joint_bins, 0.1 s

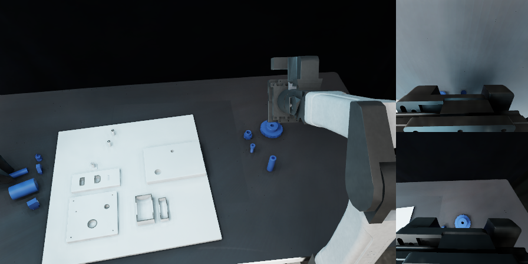R joints -6 97 59 -3 0 0, 432 -294 88, 75 -8 -66, -10 -99 0, 36. L joints 30 131 101 -64 11 -80, 396 392 23, 5 -19 -98, 94 34 -2, 33. Camera -115 0 707, 64 -10 -76, -15 -99 0

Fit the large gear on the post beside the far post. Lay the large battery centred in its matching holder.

128 128 128 128 128 128 123 126 119 122 128 124 126 114
